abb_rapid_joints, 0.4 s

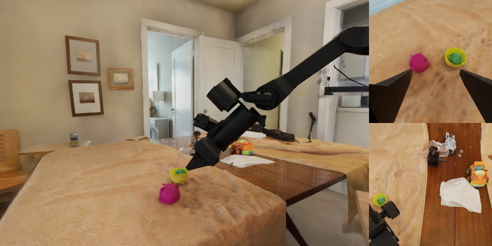R joints 21 95 58 -7 1 1, 419 156 101, 68 24 -69, 34 -94 0, 81. Camera 131 559 257, 62 -78 -10, -78 -62 -1
MoveAbsJ [20.7,95.1,57.6,-6.5,0.8,0.7], vmax, fine, tool0;
g_MoveTo 80.6;

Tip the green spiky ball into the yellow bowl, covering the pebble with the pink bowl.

Stop;
